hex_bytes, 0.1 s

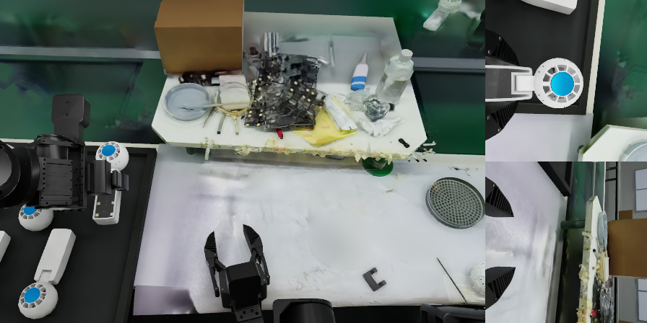R -26 714 290, -22 27 94, 97 0 23, 58. L -260 640 361, -2 91 42, 100 -1 5, 40. Camera 743, 0 84 54, 100 0 0

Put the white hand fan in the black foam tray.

8008008008008008006117F97B482980E7FC7F8FFF
